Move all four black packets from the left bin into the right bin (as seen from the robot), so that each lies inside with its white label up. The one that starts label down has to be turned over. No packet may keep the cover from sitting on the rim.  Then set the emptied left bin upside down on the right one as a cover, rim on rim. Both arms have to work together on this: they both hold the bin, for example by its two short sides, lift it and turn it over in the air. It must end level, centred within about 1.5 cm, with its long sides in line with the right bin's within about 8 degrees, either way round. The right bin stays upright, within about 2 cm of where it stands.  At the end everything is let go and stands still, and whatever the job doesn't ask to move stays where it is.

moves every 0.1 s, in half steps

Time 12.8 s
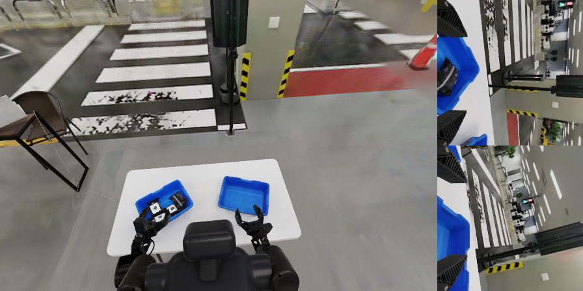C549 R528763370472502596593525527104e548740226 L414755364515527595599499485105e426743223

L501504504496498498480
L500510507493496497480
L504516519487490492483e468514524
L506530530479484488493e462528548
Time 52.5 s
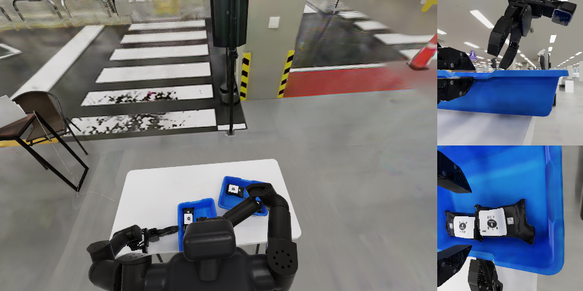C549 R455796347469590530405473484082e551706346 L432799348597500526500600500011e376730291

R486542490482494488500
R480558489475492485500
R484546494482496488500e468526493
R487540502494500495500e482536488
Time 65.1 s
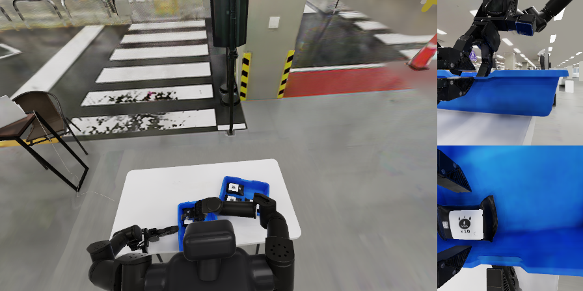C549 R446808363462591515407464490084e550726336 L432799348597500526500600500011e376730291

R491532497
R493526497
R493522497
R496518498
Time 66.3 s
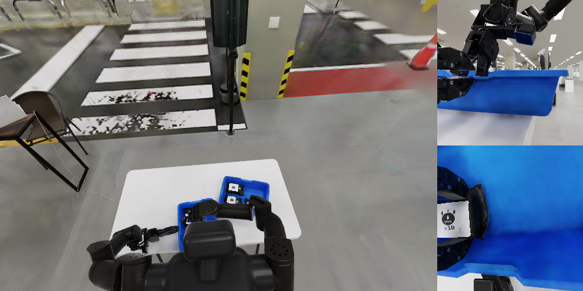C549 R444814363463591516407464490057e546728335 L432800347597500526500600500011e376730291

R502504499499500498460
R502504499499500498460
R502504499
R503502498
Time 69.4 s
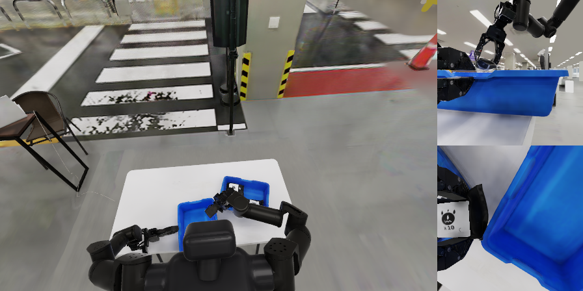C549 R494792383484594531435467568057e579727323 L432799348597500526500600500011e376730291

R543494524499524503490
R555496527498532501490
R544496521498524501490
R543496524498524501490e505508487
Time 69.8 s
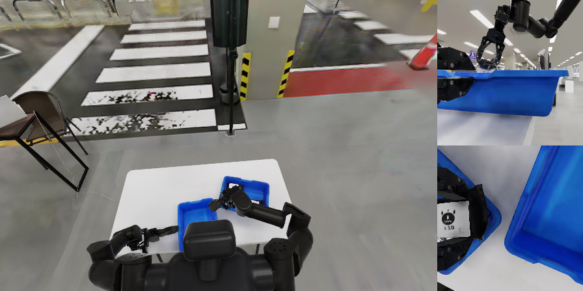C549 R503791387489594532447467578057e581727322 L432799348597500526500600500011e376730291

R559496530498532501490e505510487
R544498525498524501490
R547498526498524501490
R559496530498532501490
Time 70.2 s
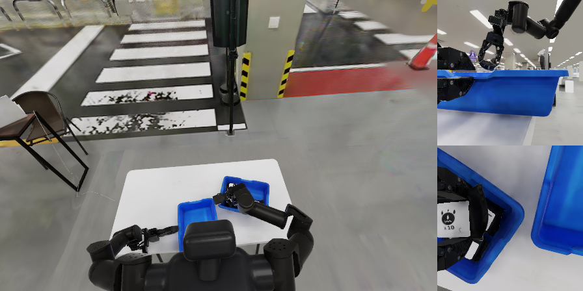C549 R515791392495595531466469589057e581728320 L432799348597500526500600500011e376730291

R548496523498526501490
R545498523498526501490
R558498528498532501490
R545498523498524501490
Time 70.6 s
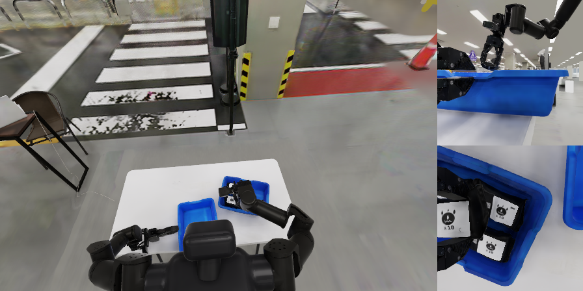C549 R526791397501595530484470594057e582728320 L432799348597500526500600500011e376730291

R545498523498524501490
R557498526497532502490
R545496523498526501490
R544494525498524501490
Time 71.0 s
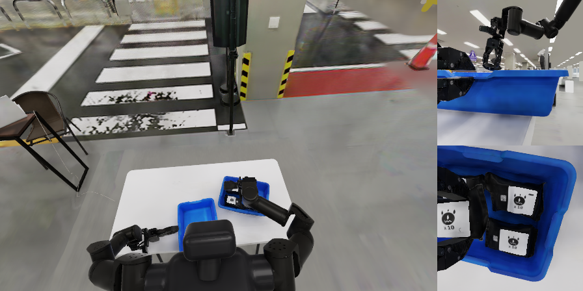C549 R535792400506596528500472596057e582728320 L432799348597500526500600500011e376730291

R555496530498530501490
R546496529498526501490
R530520523498518501490
R531542524498518501490
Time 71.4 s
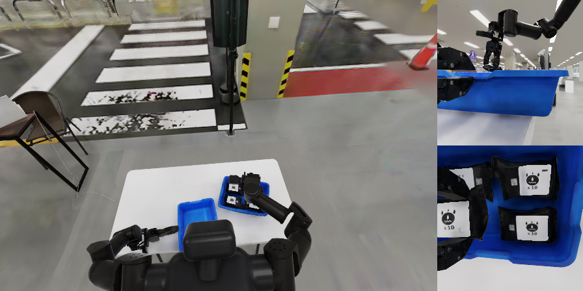C549 R545795405510596524518474595057e579728322 L432799348597500526500600500011e376730291

R538550523498520501490
R522530514500512500490
R507528507
R498534508
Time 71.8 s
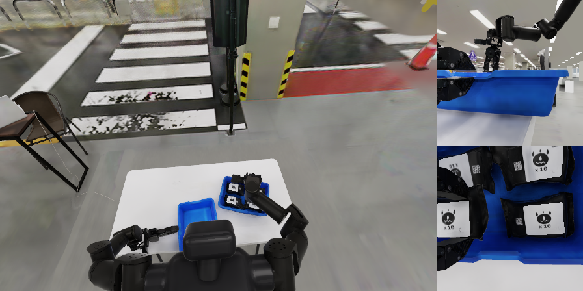C549 R549802408512596524524474594057e576731322 L432799348597500526500600500011e376730291

R501536504
R501528504
R501520504
R499516506
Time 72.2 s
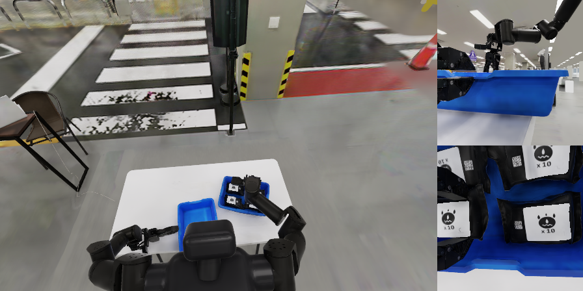C549 R549808408512596523524474594057e574733322 L432799348597500526500600500011e376730291

R499514506
R501514504
R499514503
R498512504
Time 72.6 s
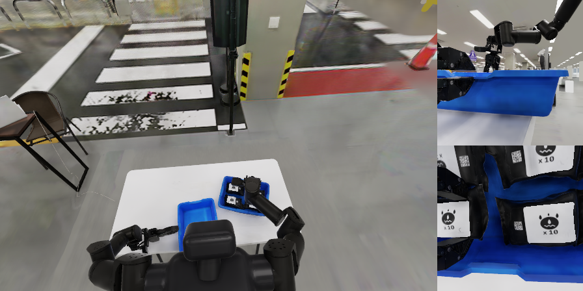C549 R549811409512596523524474594057e573733322 L432799348597500526500600500011e376730291

R498508504
R499504503499502503514
R499500503501502502514
R498498504501500502512
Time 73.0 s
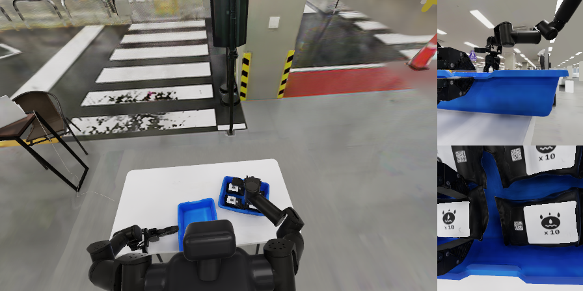C549 R549812409512597523525475594067e572734322 L432799348597500526500600500011e376730291

R497498502500500500505
R497498502
R497498502
R499498503
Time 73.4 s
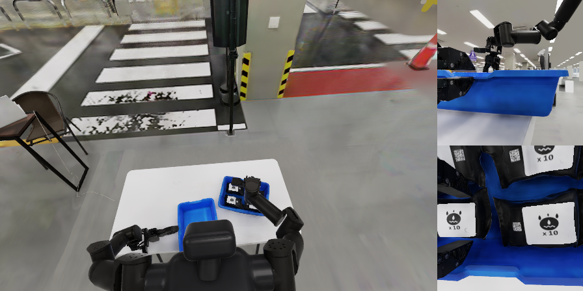C549 R549812409512597523525475594070e572734322 L432799348597500526500600500011e376730291

R499498503
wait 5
R501486497
R498472494
R497450492
R496438491
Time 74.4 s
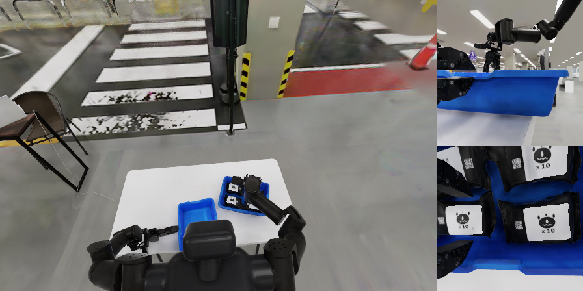C549 R549805407512597522526475593069e575732322 L432799348597500526500600500011e376730291

R492422491504496502471
R488414486507494503471
R473438472516482506478
R456468457522472511492
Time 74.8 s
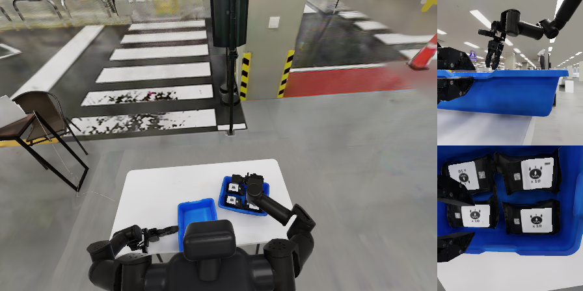C549 R546791405509595529521469593043e582728320 L432799348597500526500600500011e376730291

R451492439521468512500
R451492439521468512500
R451492439521470512500
R454492440521470512500
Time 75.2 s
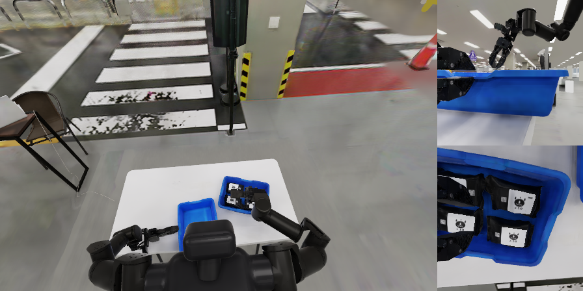C549 R537789395493589546503454589041e593730304 L432799348597500526500600500011e376730291

R454492440522468511500
R455492439522470511500
R454494437521470512500
R455494439521470512500
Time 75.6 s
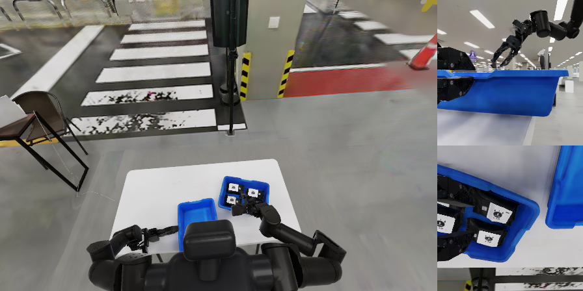C549 R526786383471576559487436576041e603725288 L432799348597500526500600500011e376730291

R457492437521470512500
R457494437520470511500
R458494439520470511500
R456494440520470511500
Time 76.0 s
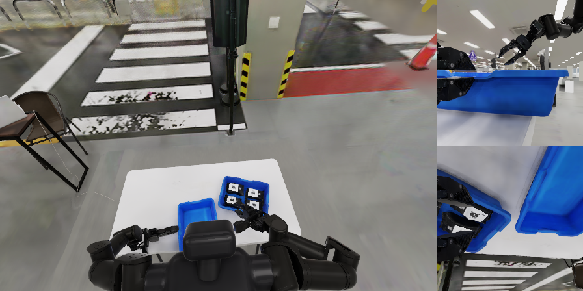C549 R516783372452562562478423560041e609716281 L432799348597500526500600500011e376730291

R456494440521470510500
R458496439521470510500
R462498441520470511500
R461498444520470511500
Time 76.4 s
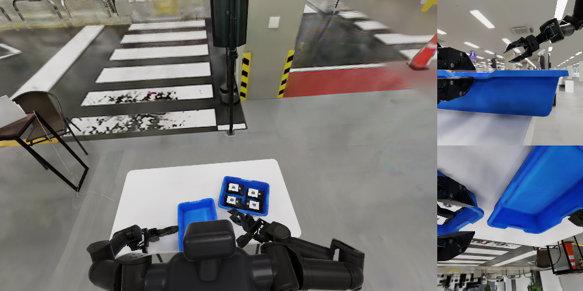C549 R507780361433546559474412540041e612711280 L432799348597500526500600500011e376730291

R467508452521472512500e496510488
R472516459517470515500e490524490
R483530475516470516500
R490534492517472517500
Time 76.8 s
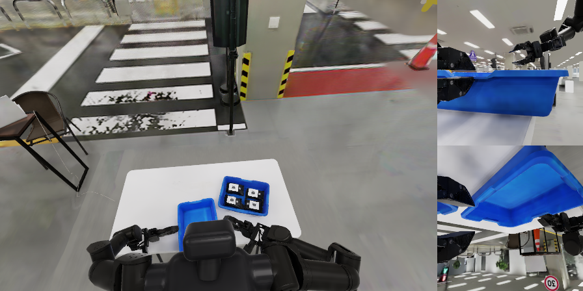C549 R500783353416529547478405521041e609717279 L432799348597500526500600500011e376730291

R493544500512472518500
R495546503511472519500
R500544510511474516500
R501540509509478513500
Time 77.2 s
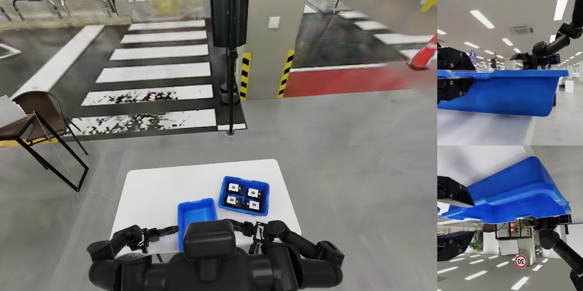C549 R498790352406515531488401509041e601728285 L432799348597500526500600500011e376730291

R500530510508484512500
R499518506503492505500
R499514503502492506500
R499512498503490508500
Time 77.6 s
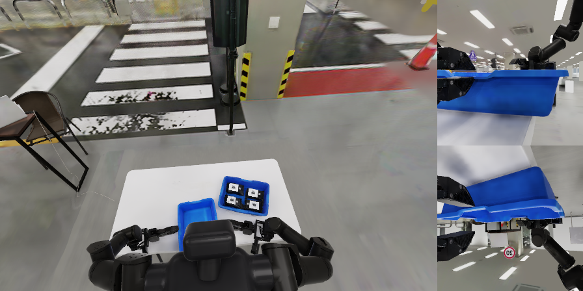C549 R498795353403507522494400504041e595734292 L432799348597500526500600500011e376730291

R497516502503492505500
R498514501505490507500
R498514501503490508500
R499514503503492505500
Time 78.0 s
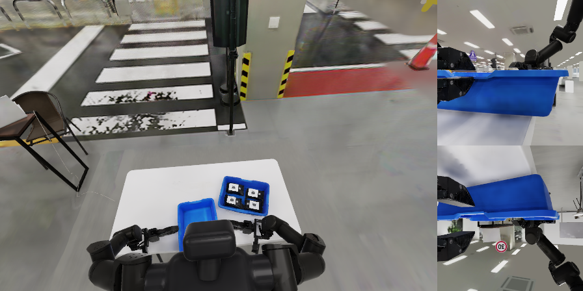C549 R497798353401501515499400500041e590737297 L432799348597500526500600500011e376730291

R500510500502494503500
hold
hold
hold
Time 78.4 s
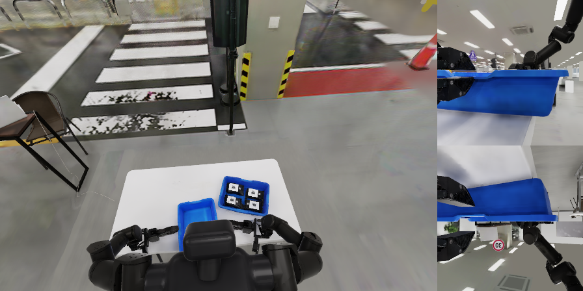C549 R497799353401500513500400500041e588737299 L432799348597500526500600500011e376730291

hold
R487498499
R477500501
R475498503
R481498504500502500500
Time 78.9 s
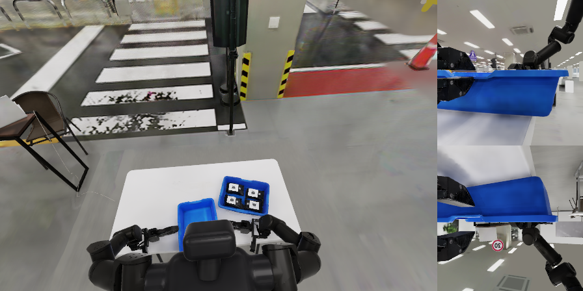C549 R494799353401501513499400500041e586738299 L432799348597500526500600500011e376730291

R483498504
R482496502
R485498503
R485498503
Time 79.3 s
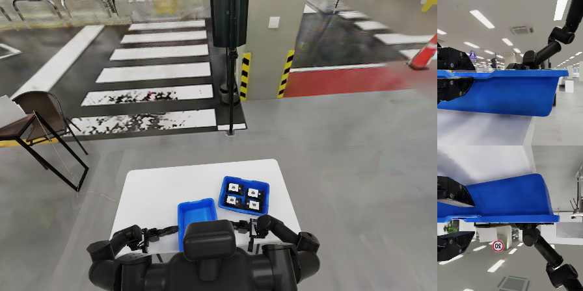C549 R491799353401501513499400500041e586739299 L432799348597500526500600500011e376730291

R489498502
R495496503499502503460
R498498504499502503460
R499498503500502500471
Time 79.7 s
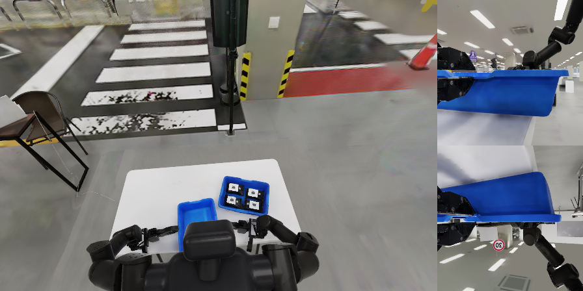C549 R490799354401500514500400500011e585740299 L432799348597500526500600500011e376730291

R498498501500502500490
R497500499500500500490
R497500499498500501490
hold
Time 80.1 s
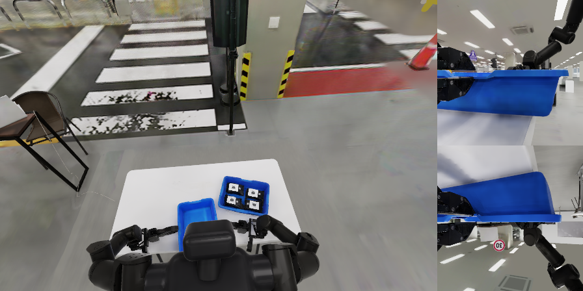C549 R490799354401500514500400500011e585740299 L432799348597500526500600500011e376730291

hold
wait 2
R497490499494500499490 L499492498494500499491
R496482498489500498490 L499482496489498498491
R494462495476498497490 L499466491475498495491
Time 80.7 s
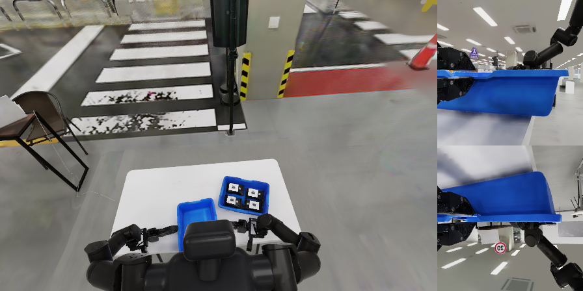C549 R490796354401503514498400507011e587738299 L432797347596501527501600493011e374727290

R491444494465496495490 L496452488464496493491
R493440493464494493490 L496446488463496492491
R493440493464494493490 L496446488464498491491
R494442495464496493490 L499450491464498491491
